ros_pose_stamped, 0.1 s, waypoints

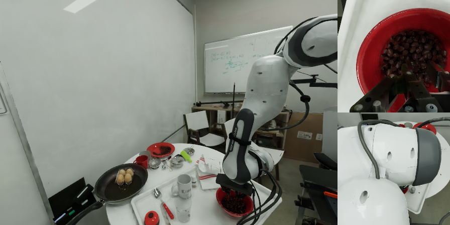R 453 -50 54, 1 -1 -100, 100 -3 1, 24. Camera 388 543 640, 55 -80 -24, -83 -55 -6
pose: {position: {x: 0.4533, y: -0.0502, z: 0.0540}, orientation: {x: 0.716, y: 0.698, z: 0.002, w: 0.008}}
gripper: {position: 0.0240}

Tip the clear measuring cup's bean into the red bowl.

pose: {position: {x: 0.4598, y: -0.0410, z: 0.0839}, orientation: {x: 0.718, y: 0.696, z: 0.000, w: 0.003}}
